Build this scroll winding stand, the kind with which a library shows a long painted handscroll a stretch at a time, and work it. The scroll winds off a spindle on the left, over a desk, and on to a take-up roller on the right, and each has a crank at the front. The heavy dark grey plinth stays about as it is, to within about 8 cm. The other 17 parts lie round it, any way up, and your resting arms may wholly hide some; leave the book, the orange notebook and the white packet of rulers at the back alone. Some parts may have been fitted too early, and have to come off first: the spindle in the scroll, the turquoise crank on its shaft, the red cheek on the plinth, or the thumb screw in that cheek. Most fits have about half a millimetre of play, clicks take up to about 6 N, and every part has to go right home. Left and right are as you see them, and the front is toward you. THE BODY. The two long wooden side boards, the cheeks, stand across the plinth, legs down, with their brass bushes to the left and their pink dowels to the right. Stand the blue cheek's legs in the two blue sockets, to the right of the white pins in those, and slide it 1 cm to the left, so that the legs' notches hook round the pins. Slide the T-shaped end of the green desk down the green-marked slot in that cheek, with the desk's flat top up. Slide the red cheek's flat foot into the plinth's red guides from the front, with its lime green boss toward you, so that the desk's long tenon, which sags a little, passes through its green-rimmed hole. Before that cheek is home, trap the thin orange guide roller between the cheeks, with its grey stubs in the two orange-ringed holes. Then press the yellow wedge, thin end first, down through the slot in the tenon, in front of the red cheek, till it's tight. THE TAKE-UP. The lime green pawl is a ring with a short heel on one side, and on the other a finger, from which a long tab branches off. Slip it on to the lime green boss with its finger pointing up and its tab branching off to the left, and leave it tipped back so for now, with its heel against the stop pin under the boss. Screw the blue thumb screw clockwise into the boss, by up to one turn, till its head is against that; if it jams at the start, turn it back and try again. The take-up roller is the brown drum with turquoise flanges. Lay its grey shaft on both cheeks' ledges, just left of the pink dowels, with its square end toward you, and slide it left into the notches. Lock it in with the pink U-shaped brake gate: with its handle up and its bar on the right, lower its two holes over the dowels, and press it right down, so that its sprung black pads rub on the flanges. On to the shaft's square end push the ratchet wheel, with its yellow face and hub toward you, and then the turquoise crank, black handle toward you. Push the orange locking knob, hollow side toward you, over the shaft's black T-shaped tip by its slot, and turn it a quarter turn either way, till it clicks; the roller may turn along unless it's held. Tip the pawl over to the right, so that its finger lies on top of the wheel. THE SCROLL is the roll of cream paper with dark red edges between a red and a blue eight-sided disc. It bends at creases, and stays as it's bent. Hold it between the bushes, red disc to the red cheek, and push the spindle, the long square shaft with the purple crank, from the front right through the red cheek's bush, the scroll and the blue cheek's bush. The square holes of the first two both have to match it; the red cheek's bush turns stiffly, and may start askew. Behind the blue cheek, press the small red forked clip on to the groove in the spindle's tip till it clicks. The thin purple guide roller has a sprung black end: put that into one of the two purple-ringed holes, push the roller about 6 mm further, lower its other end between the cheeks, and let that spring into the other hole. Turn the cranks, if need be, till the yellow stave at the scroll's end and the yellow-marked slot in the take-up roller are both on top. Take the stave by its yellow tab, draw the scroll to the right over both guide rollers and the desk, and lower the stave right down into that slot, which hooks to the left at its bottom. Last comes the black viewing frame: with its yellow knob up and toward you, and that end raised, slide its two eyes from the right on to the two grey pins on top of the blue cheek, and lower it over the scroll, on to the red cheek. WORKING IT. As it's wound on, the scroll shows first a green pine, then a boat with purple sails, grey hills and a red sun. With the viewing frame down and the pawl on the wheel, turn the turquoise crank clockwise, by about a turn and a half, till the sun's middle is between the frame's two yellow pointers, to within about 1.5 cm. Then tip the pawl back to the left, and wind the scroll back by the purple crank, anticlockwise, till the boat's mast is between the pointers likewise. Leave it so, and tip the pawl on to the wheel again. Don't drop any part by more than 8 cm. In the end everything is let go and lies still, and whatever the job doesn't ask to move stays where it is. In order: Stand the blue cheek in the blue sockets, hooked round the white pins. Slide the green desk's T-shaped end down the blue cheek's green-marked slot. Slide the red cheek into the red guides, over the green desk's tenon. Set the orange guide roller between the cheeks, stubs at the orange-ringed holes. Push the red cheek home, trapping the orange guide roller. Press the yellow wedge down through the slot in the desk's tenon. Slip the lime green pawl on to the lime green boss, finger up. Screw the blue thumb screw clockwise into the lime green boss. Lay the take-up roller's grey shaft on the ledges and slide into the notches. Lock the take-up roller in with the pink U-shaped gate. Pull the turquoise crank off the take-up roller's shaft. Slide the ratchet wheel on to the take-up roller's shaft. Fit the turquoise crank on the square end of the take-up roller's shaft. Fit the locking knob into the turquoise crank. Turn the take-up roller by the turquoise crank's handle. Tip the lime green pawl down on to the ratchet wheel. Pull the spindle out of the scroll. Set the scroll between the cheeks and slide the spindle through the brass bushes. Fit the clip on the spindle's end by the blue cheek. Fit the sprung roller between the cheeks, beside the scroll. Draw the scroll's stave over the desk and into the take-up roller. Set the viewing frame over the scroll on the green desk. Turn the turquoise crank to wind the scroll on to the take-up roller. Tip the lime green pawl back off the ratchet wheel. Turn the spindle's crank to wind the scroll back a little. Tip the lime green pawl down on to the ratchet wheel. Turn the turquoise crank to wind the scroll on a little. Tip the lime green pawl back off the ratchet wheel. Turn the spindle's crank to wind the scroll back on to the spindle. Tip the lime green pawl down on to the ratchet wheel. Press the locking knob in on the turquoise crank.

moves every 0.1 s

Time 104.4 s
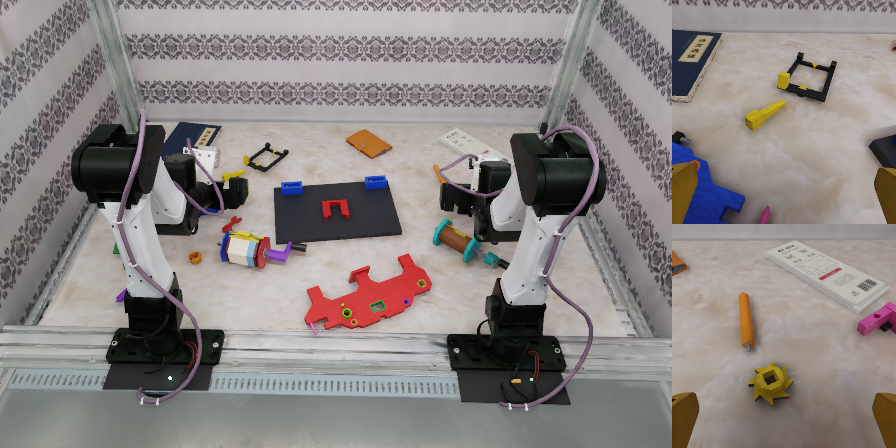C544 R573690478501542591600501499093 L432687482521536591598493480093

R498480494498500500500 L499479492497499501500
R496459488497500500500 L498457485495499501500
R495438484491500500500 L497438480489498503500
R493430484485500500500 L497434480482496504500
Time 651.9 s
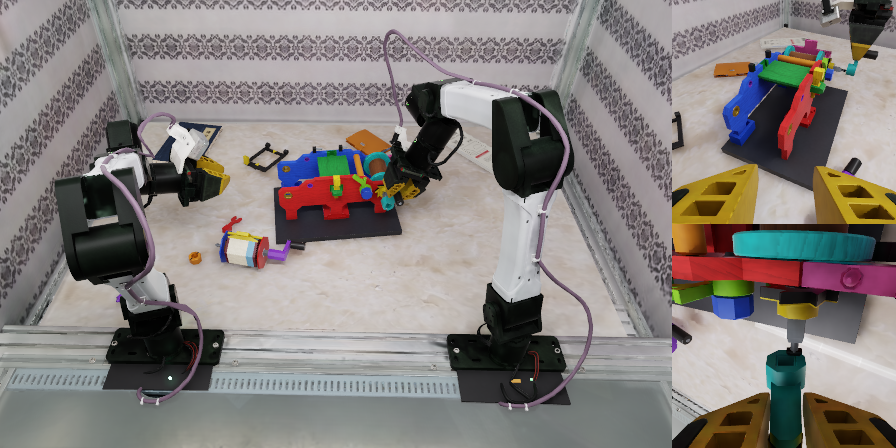C544 R527678458456590494589544514016 L444659452583529548550501413026

R502504501497500499490
R501503500
hold
hold
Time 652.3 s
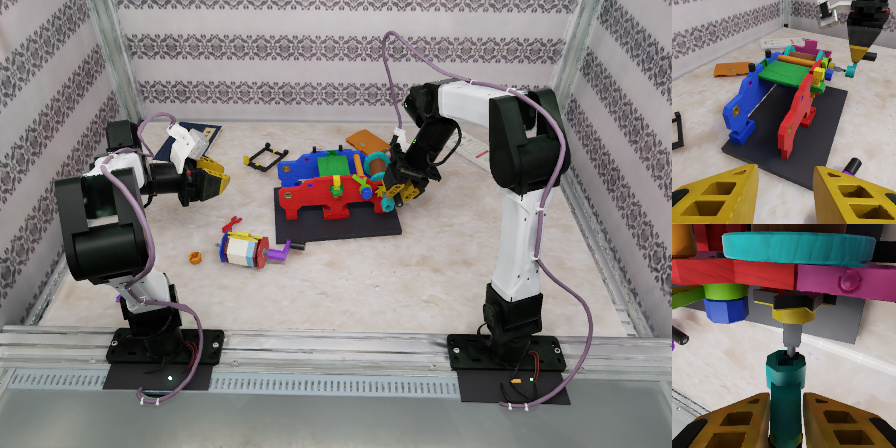C544 R527679458457590492589544513016 L444659452583529548550501413026

hold
hold
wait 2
R503502500500500502490
R505503499499500504490
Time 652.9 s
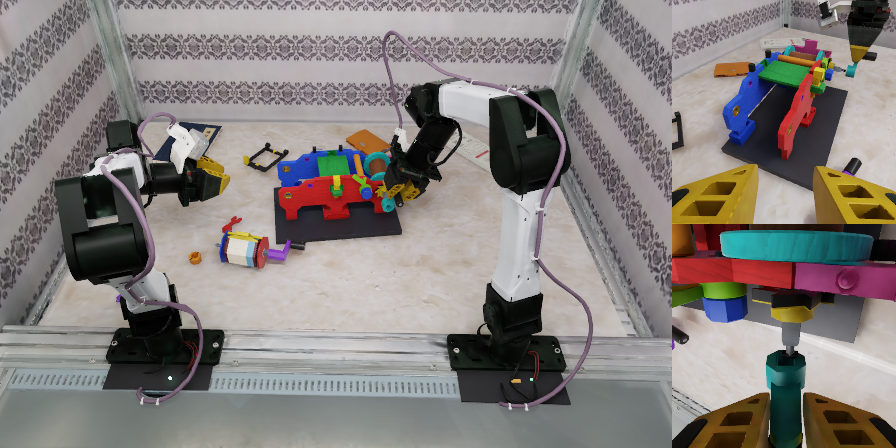C544 R527679458456590492589544512016 L444659452583529548550501413026

R504503498499500504490
R502504496499499503490
R500505495
R500505496
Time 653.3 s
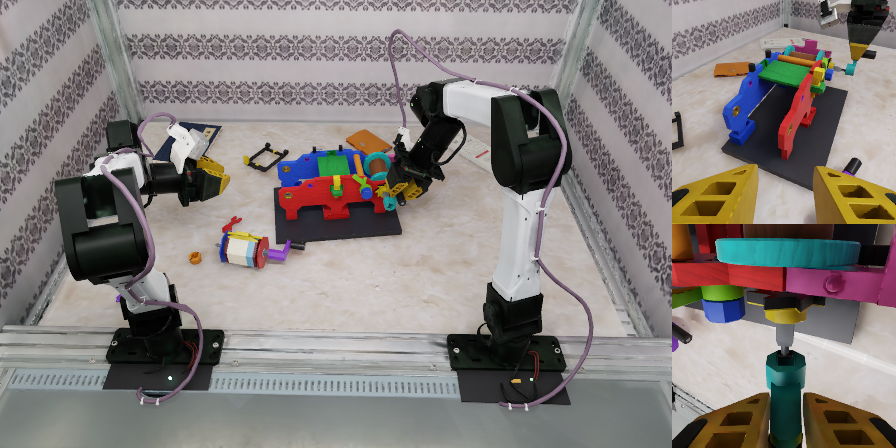C544 R528678459454589492588546512016 L444659452583529548550501413026

R500505496
R500505496
R500504497
hold
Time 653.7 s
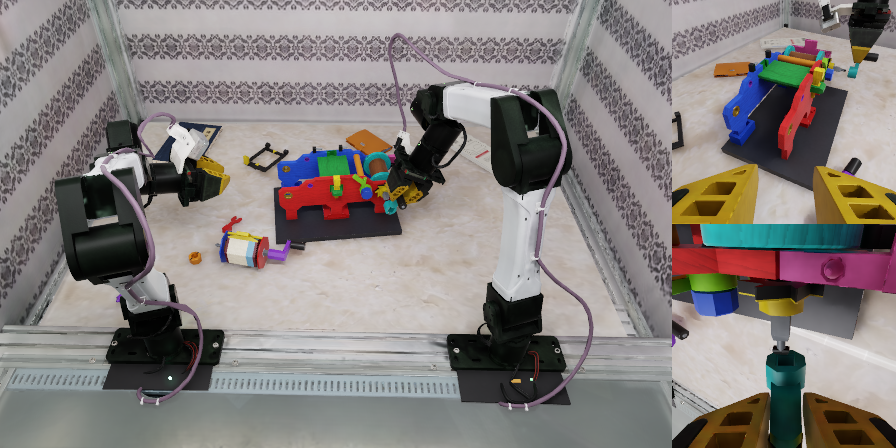C544 R528680457454588490588547511016 L444659452583529548550501413026

hold
R499499502
R499499502
hold
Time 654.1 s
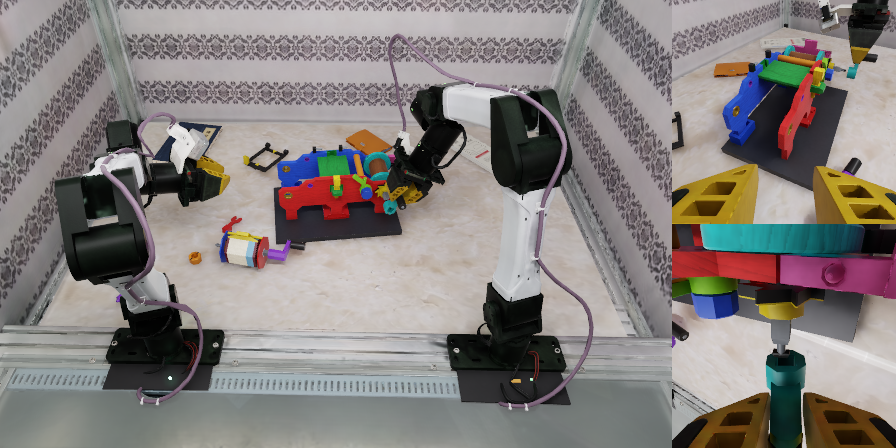C544 R528680457454588490587547512016 L444659452583529548550501413026

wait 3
R500498499501501499490
R499497499501501497490
R499497499
R501497501
R501497501
R501497501
R501497501
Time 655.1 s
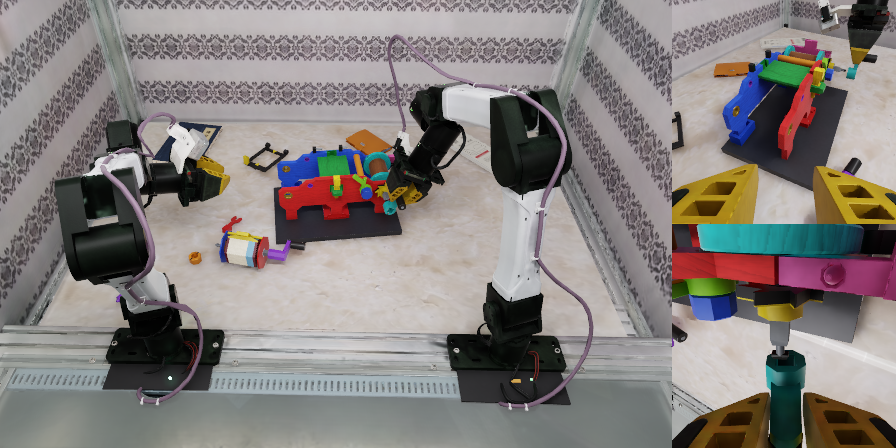C544 R528680457455589491588546512016 L444659452583529548550501413026

R501496501
R501496501
R501496501
R500496501
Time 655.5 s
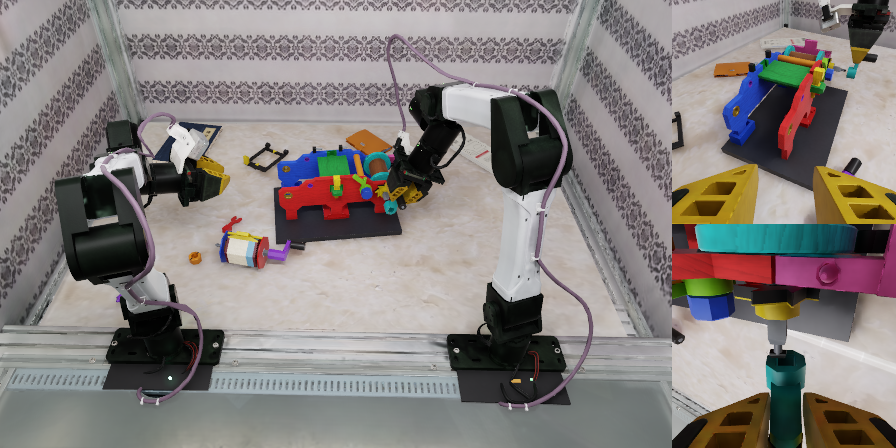C544 R528680457456589492589545511016 L444659452583529548550501413026

R499497501
R499498500
hold
hold
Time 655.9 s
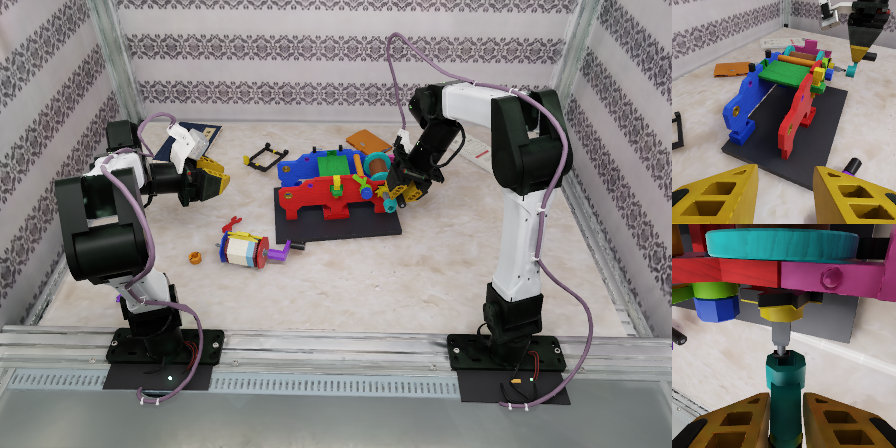C544 R528679458456589493589545512016 L444659452583529548550501413026

hold
R499499500
R497499501500500499490
R497499502
R498501502500501500490
R500502505502501502490
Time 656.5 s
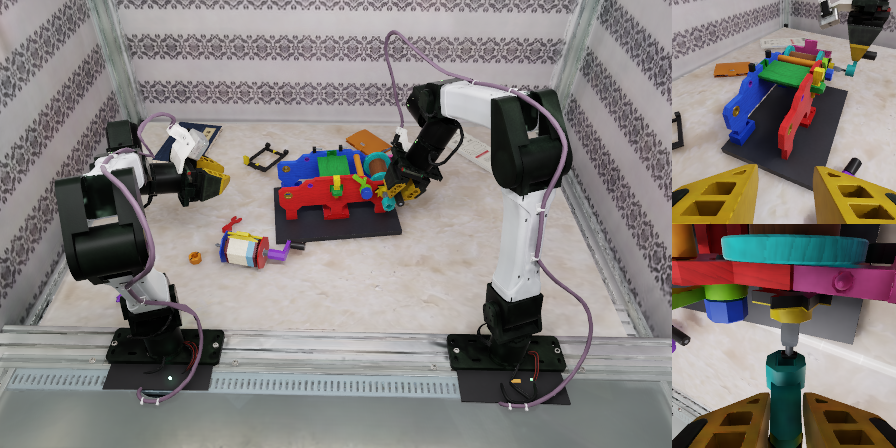C544 R527678458456590493589544512016 L444659452583529548550501413026

R500503509504501505490
R500503509504501505490
R499502509503499502490
R497502511503498499490
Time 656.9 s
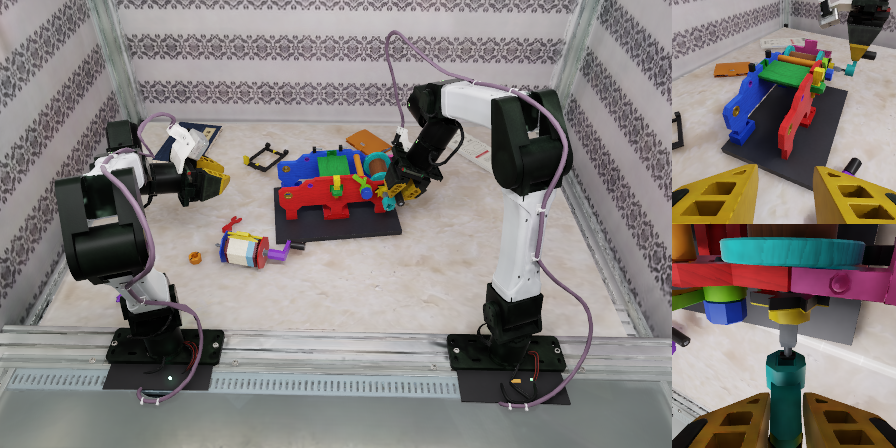C544 R527678459456590494589544512016 L444659452583529548550501413026

R497501514503497497490
R497501514501499497490
R498502514500501499490
R499503513501503504490
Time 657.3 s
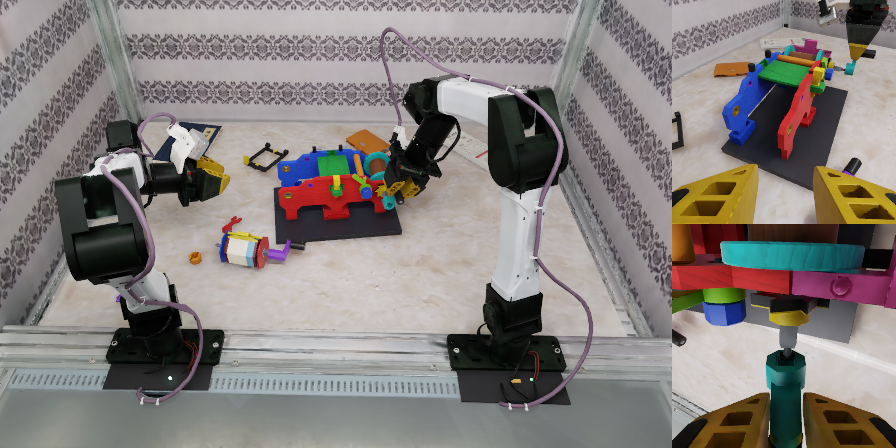C544 R527678459459591492590541512016 L444659452583529548550501413026

R499504512503504509490
R498504511505502506490
R497503511507501504490
R496501510506500502490
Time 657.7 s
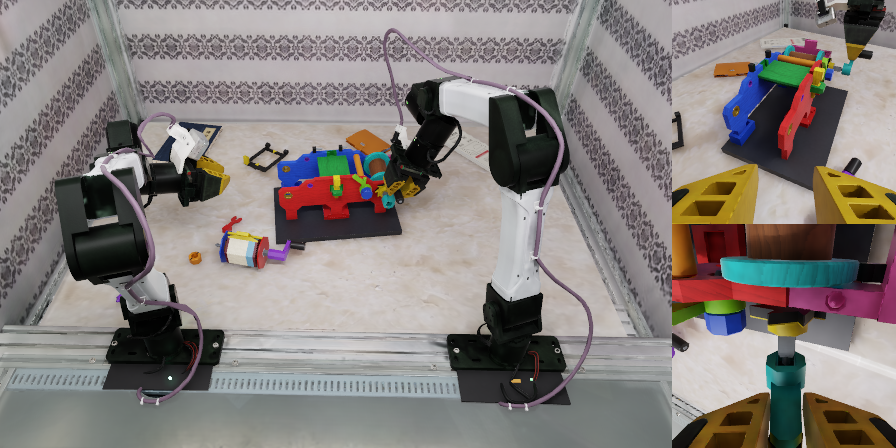C544 R527678460457590494589543512016 L444659452583529548550501413026

R498501507502500502490
R499502507
R499502507
R499502508
R499501508
R498502507
R497501506
R497501506
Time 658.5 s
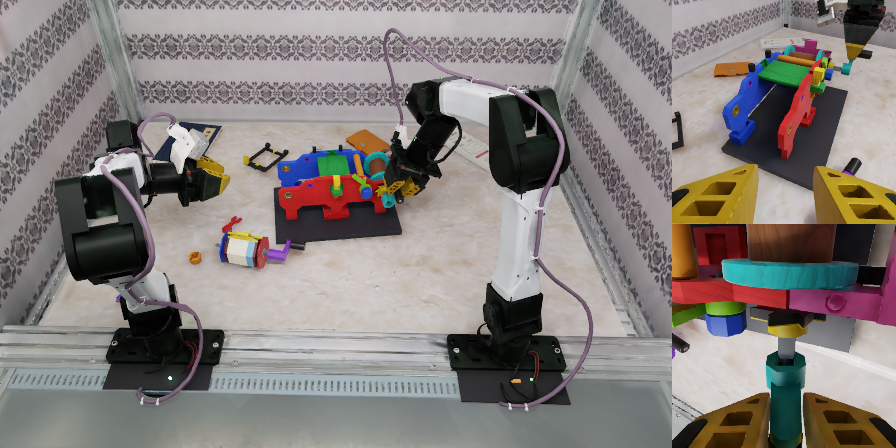C544 R527678460457590495589543512016 L444659452583529548550501413026

R498502505
R498502504
R498501504
R498501504
R498501504
R498501504
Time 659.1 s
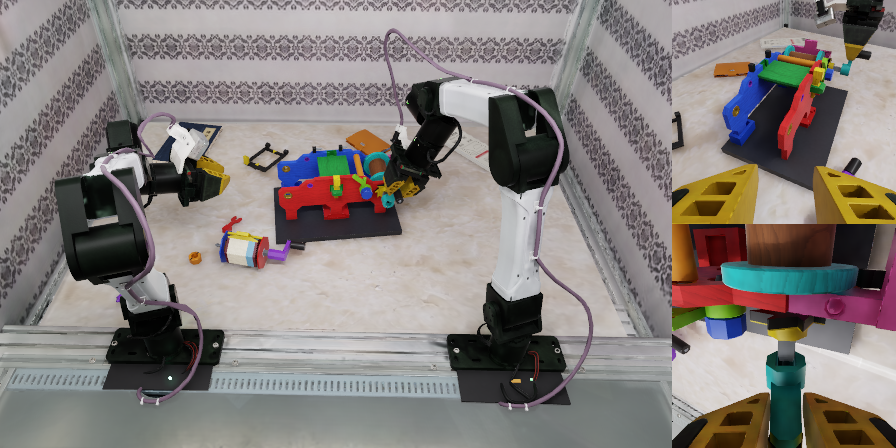C544 R527679461456590495589544512016 L444659452583529548550501413026

R498500503
R499499502
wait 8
R499498508502499501490
R499498515504499502490
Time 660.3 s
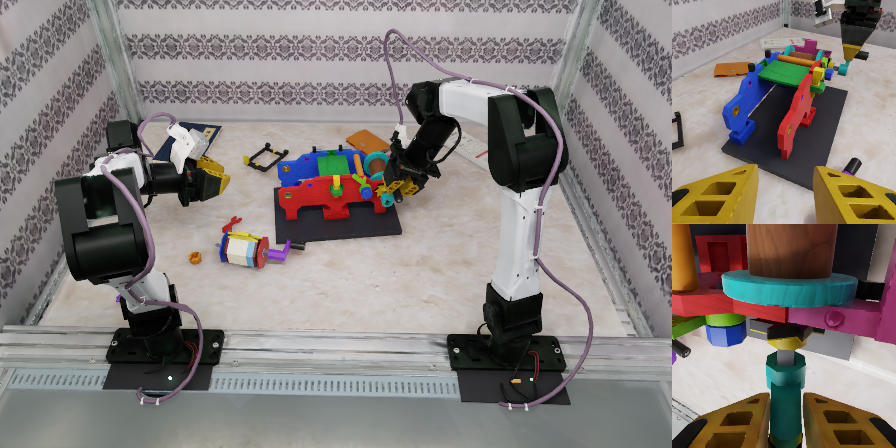C544 R527679462456590495589544513016 L444659452583529548550501413026

R499498518504499502490
R498497522505499500490
R497497525507499498490
R497496528509499498490
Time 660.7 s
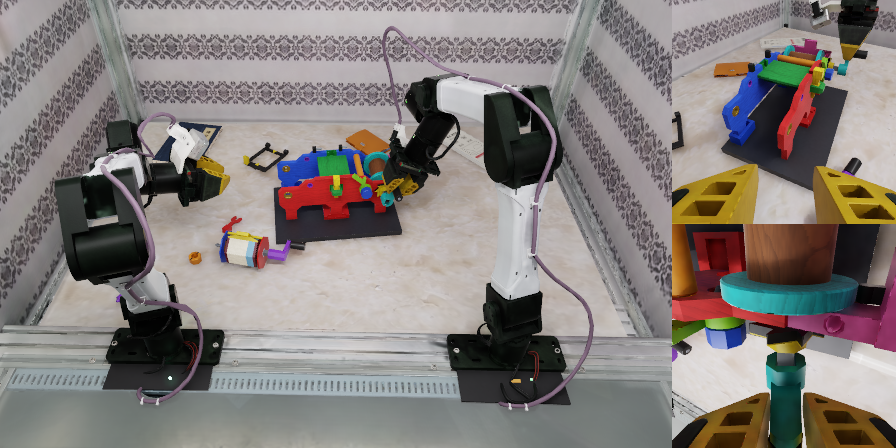C544 R527679463457590491589544512016 L444659452583529548550501413026

R497496530511499497490
R497496531512499497490
R497495531512499496490
R497496529511501497490
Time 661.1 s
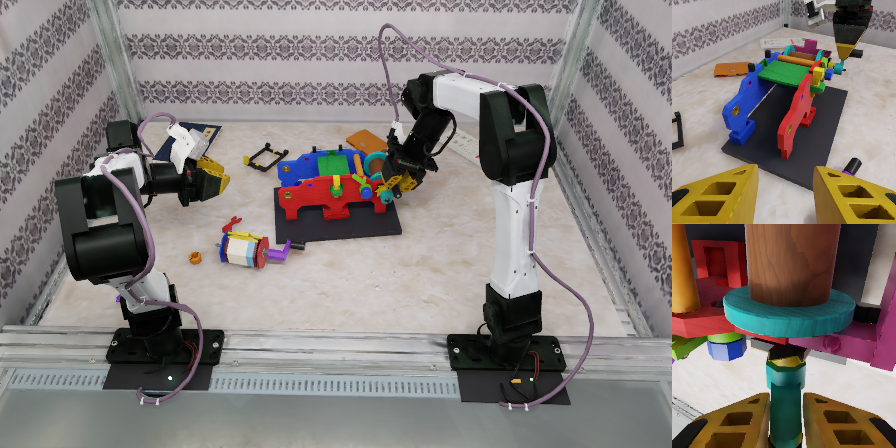C544 R526679465459591491590542513016 L444659452583529548550501413026

R498496526509503498490
R499496523509504503490
R500496523511505507490
R498496522511504505490
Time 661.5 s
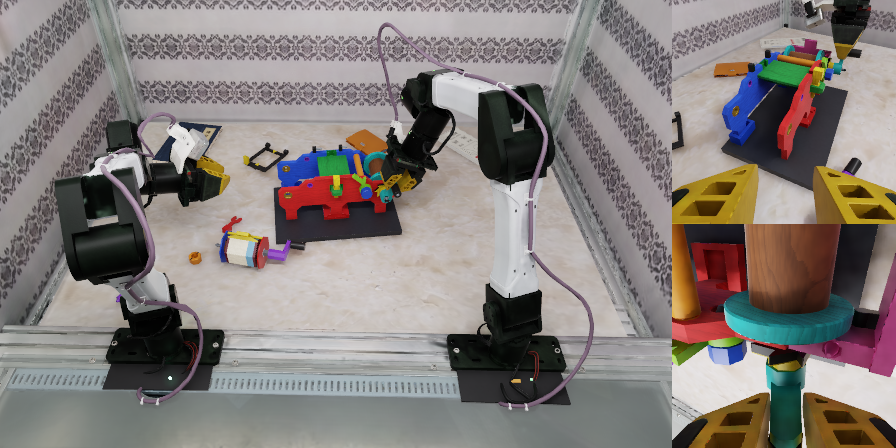C544 R526679465458590490590543512016 L444659452583529548550501413026

R498496522512502502490
R498495522512501500490
R498495523512501499490
R498495523512501500490
R498495523512501500490
R498495523512502500490
R498495523512501500490
R498495523512501500490
R498495523512501500490
R500499508505501499533
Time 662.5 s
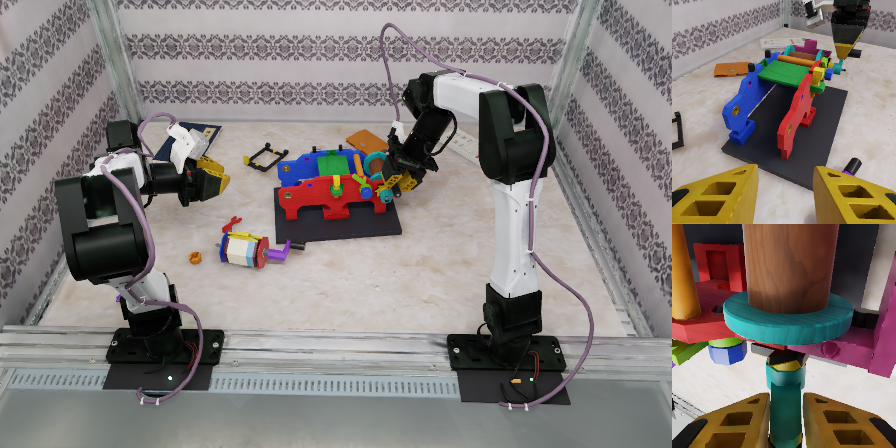C544 R526679466457590491589544512019 L444659452583529548550501413026

R502502494497500499533
R503502493496500499528
R505503484492500497500
R507505483492500496500
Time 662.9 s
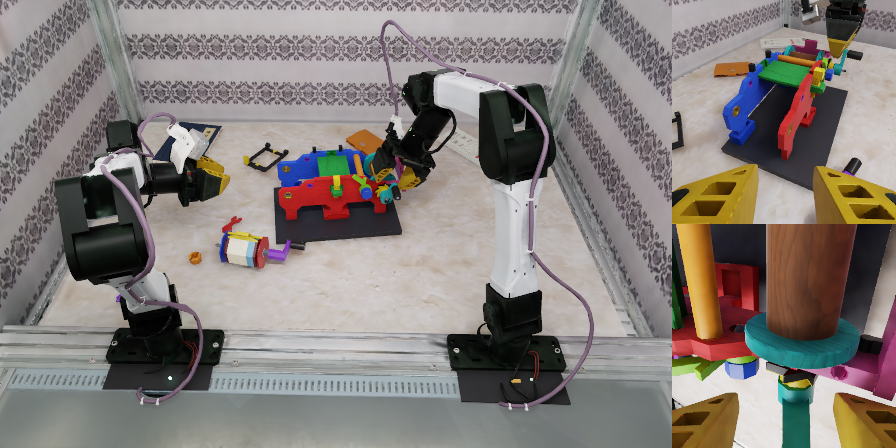C544 R525678468455589495588546514049 L444659452583529548550501413026

R508506483492501496500
R508506483492501496500
R508506483492501496500
R508506483492501496500
R507506485492501496500
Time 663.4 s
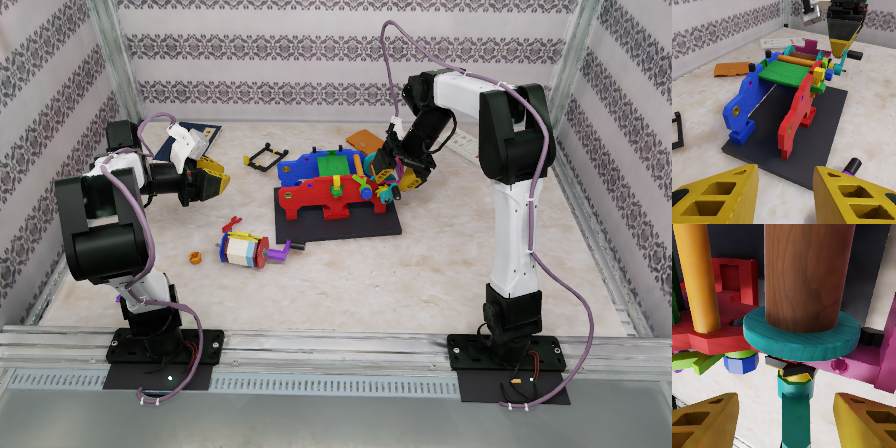C544 R525678467455589493588545513049 L444659452583529548550501413026

R513496482491499496500
R519486481491498496500
R520479487494498497500
R517474496498498498500
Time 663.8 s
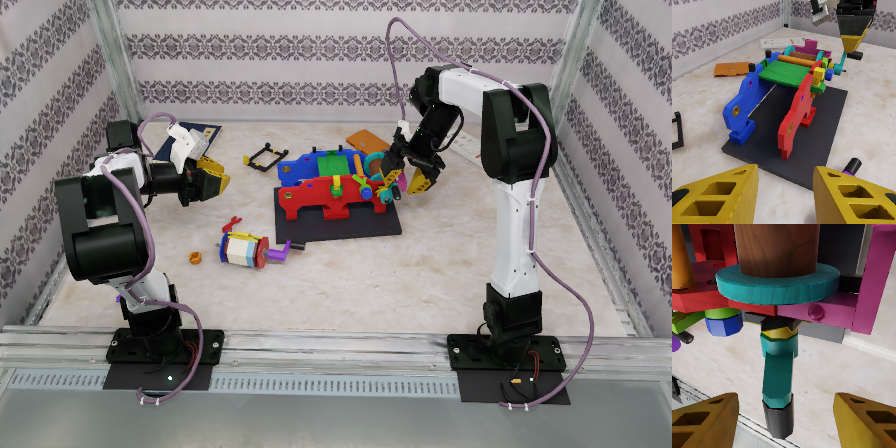C544 R530675462458589485589544509049 L444659452583529548550501413026

R509474507503499499500
R504476515507501500500
R502484513506501500500
R503492509504500499500
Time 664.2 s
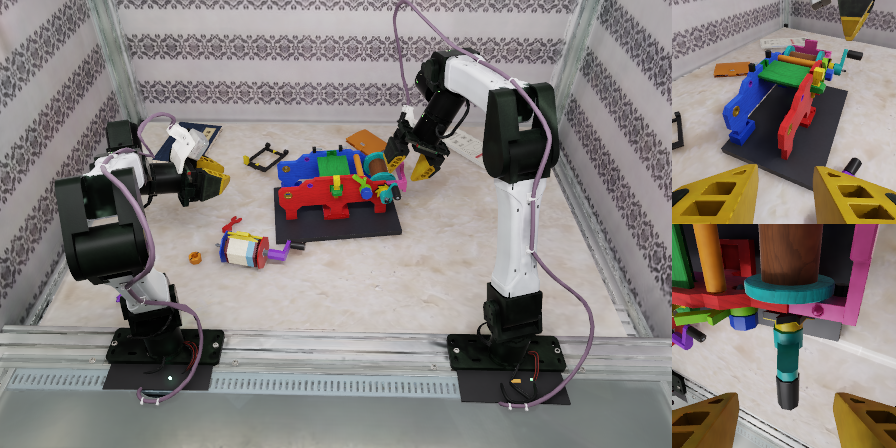C544 R531669465456589489589545511049 L444659452583529548550501413026

R503496505
R502497505
R502497505
R502497506
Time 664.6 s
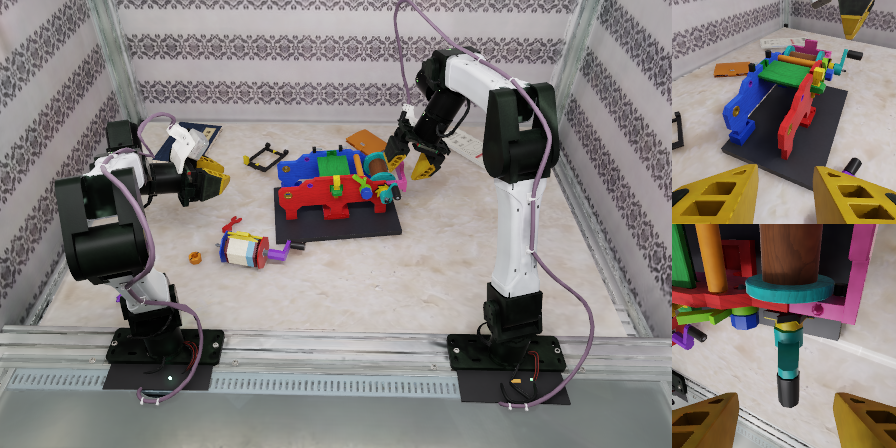C544 R531668465456589489589545511049 L444659452583529548550501413026

R502499505
R502501503
R502502501
R501502501
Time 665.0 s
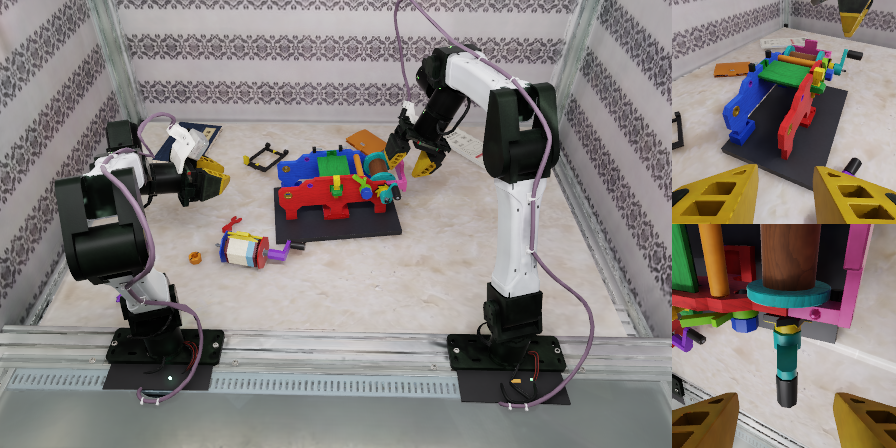C544 R531668466457590490589544512049 L444659452583529548550501413026

R500502501
hold
hold
hold
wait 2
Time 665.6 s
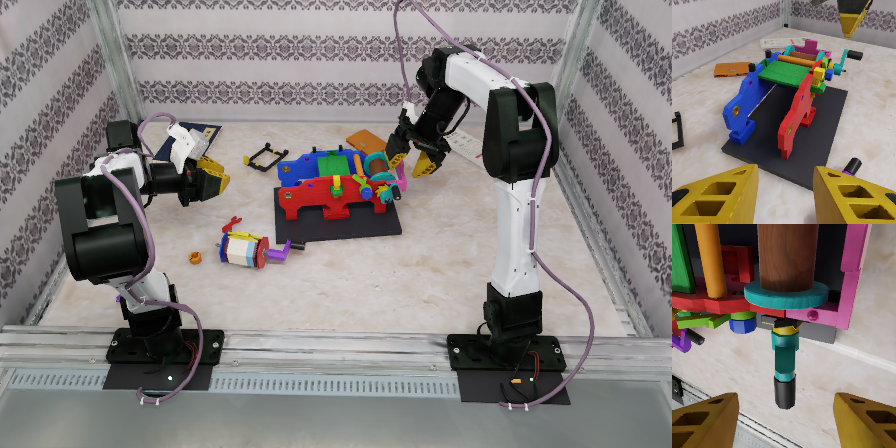C544 R531668466458590490589543512049 L444659452583529548550501413026

hold
hold
hold
R493490497506503498500 L498503499496494498522
R486480494512506495500 L496506498491487496522
